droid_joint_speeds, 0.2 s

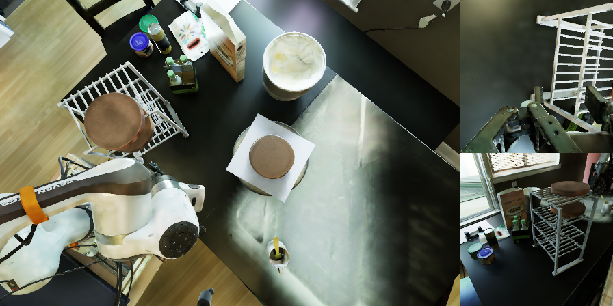R joints -24 -15 -21 -146 22 111 -37, 308 -165 294, 6 53 -84, 27 81 53, 50. Camera 430 -375 968, 7 9 -99, 54 -84 -4

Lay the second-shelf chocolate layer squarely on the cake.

[0.01, -0.02, -0.26, -0.17, 0.56, -0.08, -0.33, 0.43]
